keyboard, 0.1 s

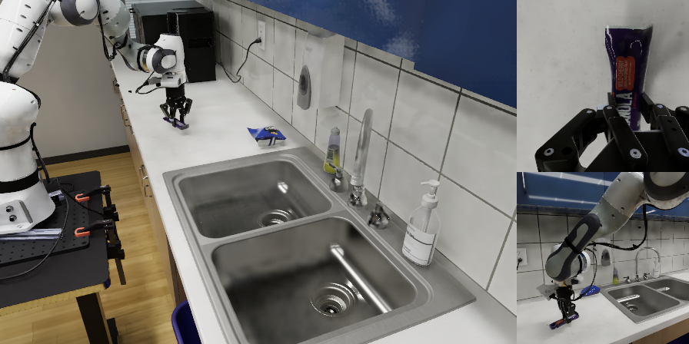R -325 654 1549, -1 100 -2, 76 2 66, 34. Camera 701, 0 50 87, 100 0 0

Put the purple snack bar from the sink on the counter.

> f4 x33
